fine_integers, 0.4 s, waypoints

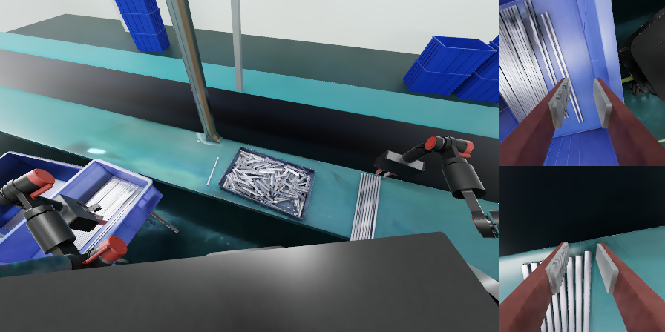R 502 -709 28, 19 -13 -97, -56 -83 -1, 30. L 386 581 43, 10 -8 -99, -66 -75 0, 25. Base. Head -6 54. Camera 106 -7 743, 58 -5 -81, -9 -100 0
50196,-70873,2837,29249,-8964,3455,2977,38607,58060,4337,28941,-10868,1836,2538,0,0,0,-981,9476

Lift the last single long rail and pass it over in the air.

49730,-72133,2839,29142,-8968,3618,2962,38609,58056,4337,28939,-10868,1838,2564,0,0,-31,-982,9456
